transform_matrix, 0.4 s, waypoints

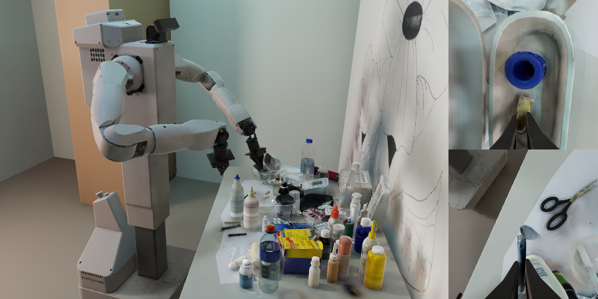R 435 -101 179, -9 32 -94, 79 60 13, 6. L 490 337 42, 38 -8 -92, -73 -64 -25, 9. Camera 1026 -1645 886, -33 88 -34, 94 35 0
right matrix: -0.608 0.789 -0.091 0.435 0.732 0.601 0.319 -0.101 0.307 0.127 -0.943 0.179; gripper: 0.006
left matrix: 0.571 -0.726 0.384 0.490 -0.762 -0.643 -0.082 0.337 0.307 -0.246 -0.920 0.042; gripper: 0.009

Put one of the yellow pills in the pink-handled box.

right matrix: -0.609 0.790 -0.061 0.439 0.736 0.593 0.328 -0.023 0.295 0.155 -0.943 0.171; gripper: 0.000
left matrix: 0.571 -0.727 0.381 0.488 -0.762 -0.642 -0.083 0.336 0.305 -0.243 -0.921 0.039; gripper: 0.024
